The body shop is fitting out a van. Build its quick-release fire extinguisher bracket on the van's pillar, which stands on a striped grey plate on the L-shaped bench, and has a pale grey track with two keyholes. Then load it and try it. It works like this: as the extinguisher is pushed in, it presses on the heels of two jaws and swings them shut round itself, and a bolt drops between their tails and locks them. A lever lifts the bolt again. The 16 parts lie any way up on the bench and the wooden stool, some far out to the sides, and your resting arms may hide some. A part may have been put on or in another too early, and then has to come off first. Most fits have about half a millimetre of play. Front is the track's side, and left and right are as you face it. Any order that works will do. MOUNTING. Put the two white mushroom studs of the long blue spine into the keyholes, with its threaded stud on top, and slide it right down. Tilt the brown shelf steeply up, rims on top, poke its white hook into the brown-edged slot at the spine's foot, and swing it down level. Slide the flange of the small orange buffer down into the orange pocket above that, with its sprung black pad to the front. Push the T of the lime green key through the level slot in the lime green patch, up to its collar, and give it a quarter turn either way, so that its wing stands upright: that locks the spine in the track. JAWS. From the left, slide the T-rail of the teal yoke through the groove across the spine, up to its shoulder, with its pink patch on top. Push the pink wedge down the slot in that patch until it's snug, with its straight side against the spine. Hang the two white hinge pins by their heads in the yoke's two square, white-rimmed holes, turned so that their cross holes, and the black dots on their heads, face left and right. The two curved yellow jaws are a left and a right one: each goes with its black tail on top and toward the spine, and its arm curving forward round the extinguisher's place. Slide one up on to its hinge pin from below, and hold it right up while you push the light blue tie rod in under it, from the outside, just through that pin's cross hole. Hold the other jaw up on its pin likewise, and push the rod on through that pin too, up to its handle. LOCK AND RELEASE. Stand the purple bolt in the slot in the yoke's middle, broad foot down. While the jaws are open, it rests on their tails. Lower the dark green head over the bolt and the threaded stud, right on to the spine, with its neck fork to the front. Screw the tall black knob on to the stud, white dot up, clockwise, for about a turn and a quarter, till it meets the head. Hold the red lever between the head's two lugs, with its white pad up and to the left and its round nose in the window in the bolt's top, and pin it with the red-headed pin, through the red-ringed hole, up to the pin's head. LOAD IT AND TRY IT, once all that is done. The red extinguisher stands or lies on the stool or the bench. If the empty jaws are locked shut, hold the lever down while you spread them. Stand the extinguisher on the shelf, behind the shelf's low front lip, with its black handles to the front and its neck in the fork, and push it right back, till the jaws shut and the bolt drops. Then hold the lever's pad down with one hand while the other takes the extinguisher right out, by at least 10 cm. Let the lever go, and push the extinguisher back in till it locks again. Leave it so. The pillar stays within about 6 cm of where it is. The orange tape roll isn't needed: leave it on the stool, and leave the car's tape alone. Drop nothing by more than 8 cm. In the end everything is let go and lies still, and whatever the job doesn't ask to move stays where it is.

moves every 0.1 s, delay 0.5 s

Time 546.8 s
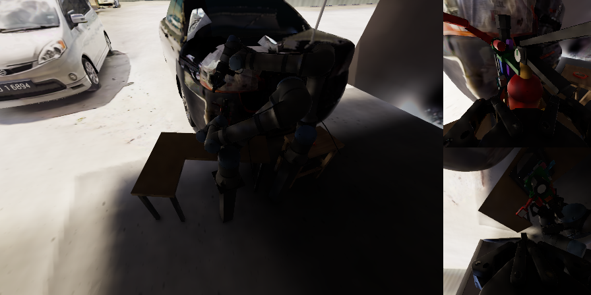C546 R481624500459582461570500428000 L504678488546533583588499452083

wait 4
L500498498500502500500
L497493493498508501500
L492487487497516501500
L485482482497524501500
L479482478498528500500
L473484476500530500500
L471489477502529499500
L473494481503524498500
L482498488502516498500
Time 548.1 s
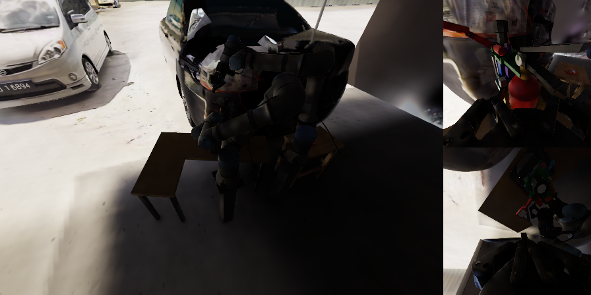C546 R481624500459582461570500428000 L502675485555536575581498441083

L492499494501507499500
L498500499
hold
hold
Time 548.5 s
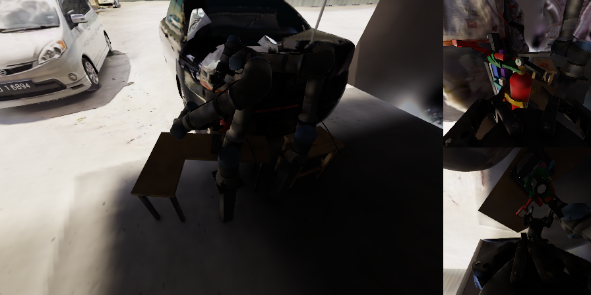C546 R481624500459582461570500428000 L493669476579536551555499416083

hold
hold
R500500500500500500540
R500500500500500500540
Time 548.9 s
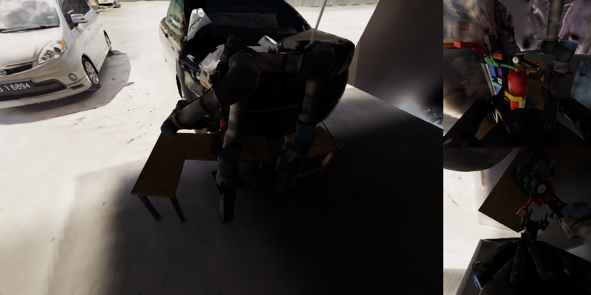C546 R481624500459582461570500428000 L490669474584534543546499411083

R500500500500500500540
R500500500500500500540
R500500500500500500540
R500500500500500500540
R500500500500500500539
R500500500500500500528
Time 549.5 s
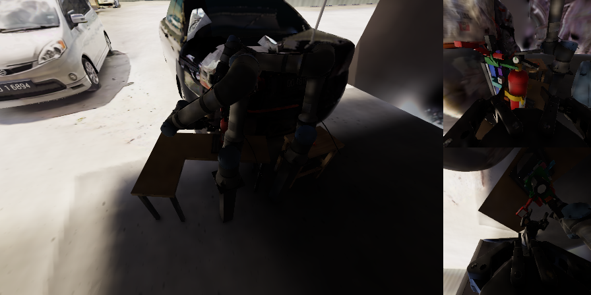C546 R481624500459582461570500428019 L489669474584534543546499411083

R500500500500500500516
R500500500500500500505
hold
hold
